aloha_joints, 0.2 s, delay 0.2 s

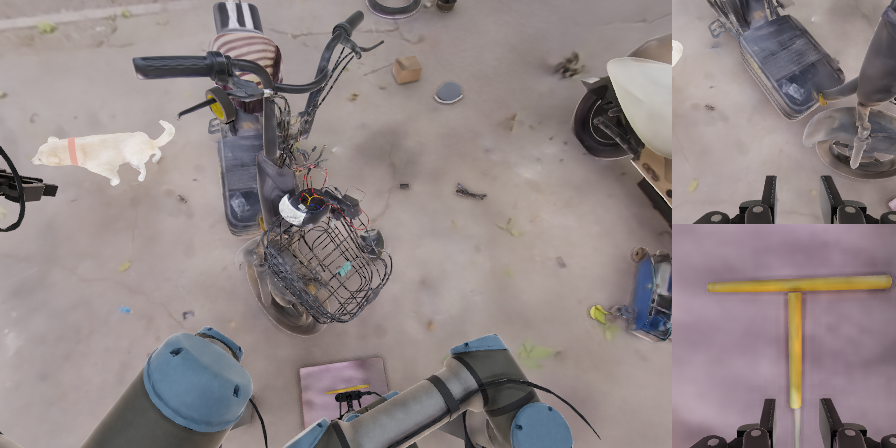R joints 26 -173 -128 32 89 107, -18 -33 98, 3 0 -100, 16 -99 0, 32. L joints -31 -71 -91 -103 65 80, 394 560 942, 42 -17 -89, -37 -93 0, 32. Camera 77 21 1467, 43 1 -90, 2 -100 0
[-0.533, -1.243, -1.582, -1.800, 1.133, 1.393, 0.36, 0.457, -3.019, -2.237, 0.553, 1.558, 1.866, 0.36]

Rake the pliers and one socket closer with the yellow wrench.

[-0.533, -1.243, -1.582, -1.800, 1.133, 1.393, 0.36, 0.496, -2.987, -2.250, 0.533, 1.561, 1.906, 0.36]
